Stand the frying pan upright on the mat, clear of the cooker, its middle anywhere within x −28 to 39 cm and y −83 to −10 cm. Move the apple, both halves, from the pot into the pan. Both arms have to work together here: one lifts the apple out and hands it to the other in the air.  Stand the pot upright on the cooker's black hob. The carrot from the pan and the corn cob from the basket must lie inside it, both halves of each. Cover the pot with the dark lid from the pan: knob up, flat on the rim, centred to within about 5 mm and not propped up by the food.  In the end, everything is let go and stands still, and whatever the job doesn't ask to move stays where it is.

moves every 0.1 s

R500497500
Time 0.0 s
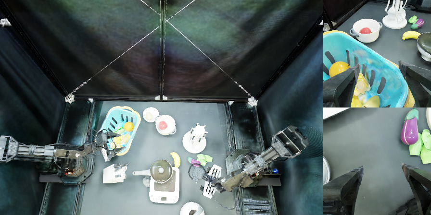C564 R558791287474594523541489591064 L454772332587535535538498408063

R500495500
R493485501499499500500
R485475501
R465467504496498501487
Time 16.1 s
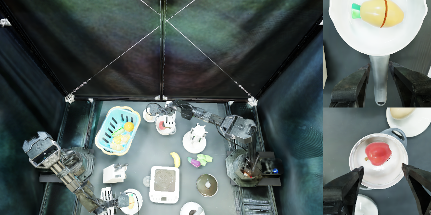C564 R510791367475597502509500600062 L447799257524597503517499402030

R495524495500503499500 L500519500
R496533492499503498500 L500523501501499501490
R498539493499502497500 L500519501
R499540494498501497500 L500515502
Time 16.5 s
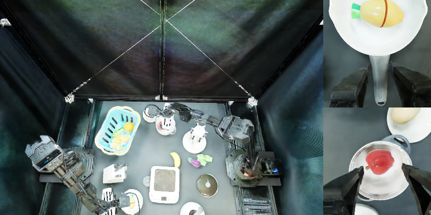C564 R507796366473596504512499599062 L447805257524597504518499402030

R501534496498500496500 L500508501
R503529496498501496500 L500505502
R503521496499500497500 L500502502
R503517496499500497500 L499502501
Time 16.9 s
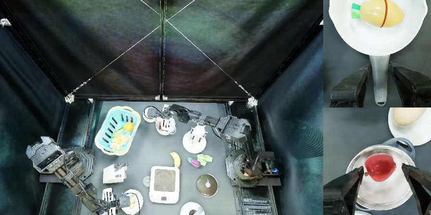C564 R506800367473596505512499599062 L447806257524597504518500402030

R504516495498500497500
R505515495498500497500
R504514495498500497500
R505514495498500497500
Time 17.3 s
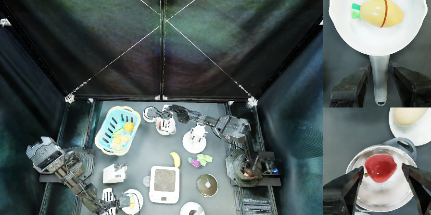C564 R506802366474597504512499599062 L447806257523597504519500402030

R504512495
R502507497
R501504498499500499482 L500500500500500500515
R501502500500501500482 L501500501500500500515
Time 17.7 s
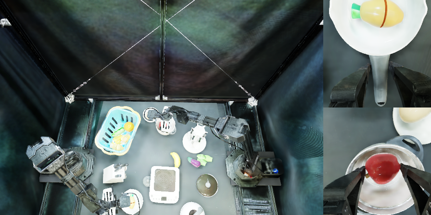C564 R507804365476597503512500599055 L447807258523597504519500402036

R502501500500501500488 L500500500500500500513
R501500500500501500490
R501501500500500500491
R501501500500500500491
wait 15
R501497500 L501498501
R501494499 L500496500
